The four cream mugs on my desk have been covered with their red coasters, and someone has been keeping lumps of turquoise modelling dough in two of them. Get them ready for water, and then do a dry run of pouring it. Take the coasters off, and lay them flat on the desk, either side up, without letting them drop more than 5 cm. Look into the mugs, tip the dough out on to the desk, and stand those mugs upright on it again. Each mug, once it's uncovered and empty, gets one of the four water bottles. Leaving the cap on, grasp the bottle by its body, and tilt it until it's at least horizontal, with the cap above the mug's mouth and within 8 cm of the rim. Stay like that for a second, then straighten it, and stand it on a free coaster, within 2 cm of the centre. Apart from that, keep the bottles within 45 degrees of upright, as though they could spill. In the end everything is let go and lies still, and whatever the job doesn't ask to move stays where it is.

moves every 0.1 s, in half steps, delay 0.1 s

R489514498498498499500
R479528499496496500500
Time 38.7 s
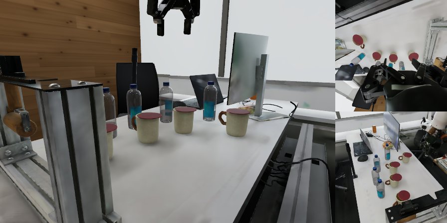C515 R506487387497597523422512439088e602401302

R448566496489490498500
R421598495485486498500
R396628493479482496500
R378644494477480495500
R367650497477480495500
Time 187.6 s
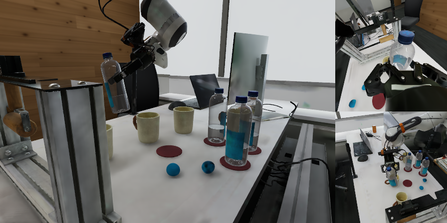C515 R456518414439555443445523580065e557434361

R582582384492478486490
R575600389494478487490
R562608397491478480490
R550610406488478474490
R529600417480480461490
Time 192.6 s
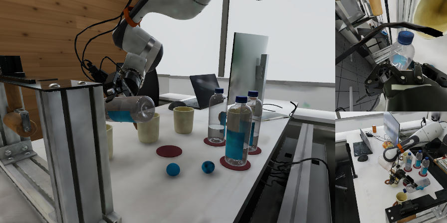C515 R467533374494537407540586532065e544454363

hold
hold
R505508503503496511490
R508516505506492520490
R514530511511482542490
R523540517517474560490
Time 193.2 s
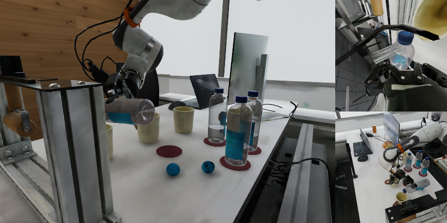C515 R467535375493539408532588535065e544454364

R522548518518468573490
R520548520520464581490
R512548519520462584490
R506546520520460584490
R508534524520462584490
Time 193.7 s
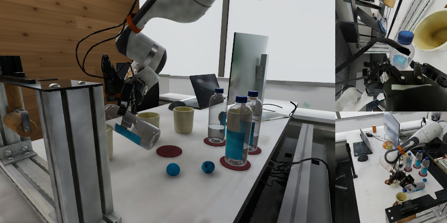C515 R469544379490546412478585547065e546453365

R514526530522462585490
R534504543524464586490
R552484552523468588490
R578454563523472588490
R599434572523474588490
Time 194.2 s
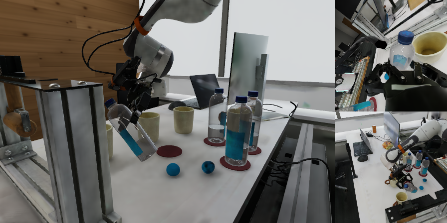C515 R472547386482550415432556547065e550450367

R621428574522478585490
R635432571520482581490
R632462553514486563490
R622488535508490548490
R581524511502492527490
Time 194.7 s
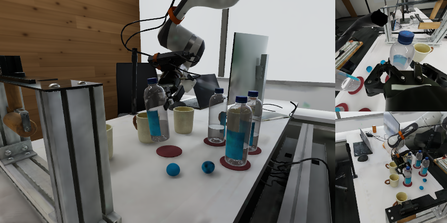C515 R493537402466548419410509543065e565439370

R545550495500492514490
R517558487498492506490
R503562492499494502490
R498554499
R500546504
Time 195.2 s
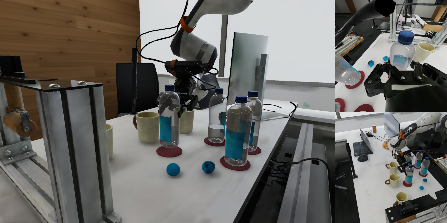C515 R501544401463545419409500541065e569439372

R501530510
R500520512
R500514512
R499512513
R500512514
R500512514
R500512512
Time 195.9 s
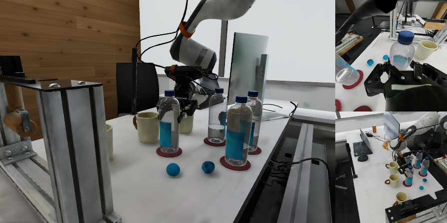C515 R501547401463545418409500541065e569441373

R501510510
R501506506
hold
hold
hold
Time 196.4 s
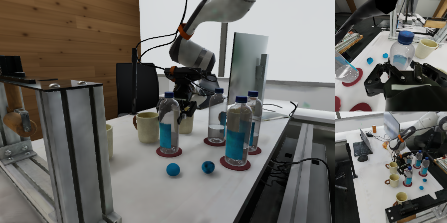C515 R501548402464545418408500540065e568443374

hold
hold
R501498498500500500523
R501498498500500500523
R507490511500500500523
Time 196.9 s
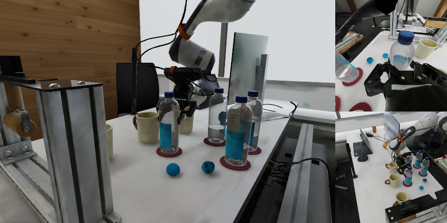C515 R501548403465545418408500540073e568443374

R513484525500500500515
R525464558500500500506
R534448585
R534430597
R527420600
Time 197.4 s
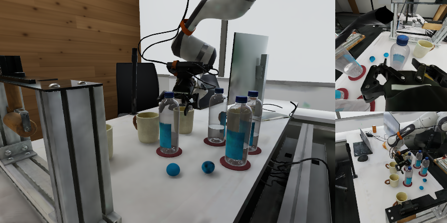C515 R505540411465546418408499539088e570444375

R515432581
R507448561
R500476538
R497496519
R496506510
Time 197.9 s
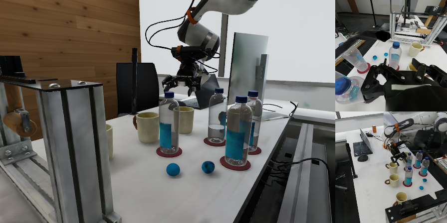C515 R508529422465546419408499539088e572447378

R497508505
R497506505
R497502505
R497500505
R500498504
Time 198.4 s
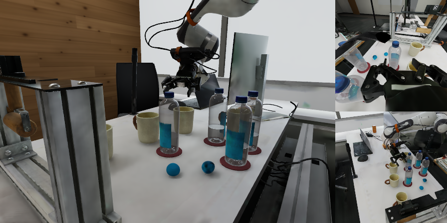C515 R508530422465546418408500539088e572449379

hold
hold
hold
hold
hold
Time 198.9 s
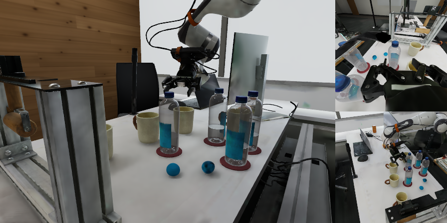C515 R508530423464545418408500540088e573450380

hold
hold
hold
hold
hold
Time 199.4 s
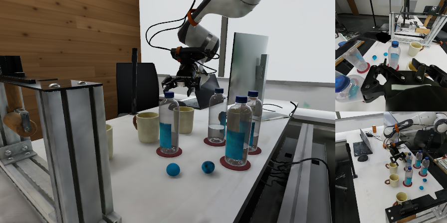C515 R508530423464545418408500540088e573450380

hold
hold
hold
hold
hold
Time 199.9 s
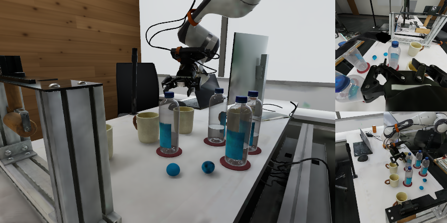C515 R508530423464545418408500540088e573450380

done
